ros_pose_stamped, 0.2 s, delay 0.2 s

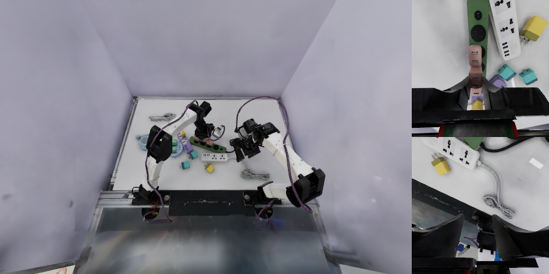R 177 -193 164, 10 24 -97, 40 -90 -18, 63. L 342 18 96, -13 -37 -92, -93 36 -1, 26. Camera -167 11 944, 52 -1 -86, -1 -100 0
right_pose: {position: {x: 0.1768, y: -0.1926, z: 0.1640}, orientation: {x: -0.972, y: -0.197, z: -0.072, w: 0.107}}
right_gripper: {position: 0.0630}
left_pose: {position: {x: 0.3423, y: 0.0183, z: 0.0963}, orientation: {x: 0.551, y: -0.810, z: 0.117, w: 0.162}}
left_gripper: {position: 0.0265}

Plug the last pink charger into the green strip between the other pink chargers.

right_pose: {position: {x: 0.1763, y: -0.1927, z: 0.1642}, orientation: {x: -0.972, y: -0.197, z: -0.071, w: 0.107}}
right_gripper: {position: 0.0632}
left_pose: {position: {x: 0.3445, y: 0.0212, z: 0.0953}, orientation: {x: 0.552, y: -0.810, z: 0.114, w: 0.161}}
left_gripper: {position: 0.0000}
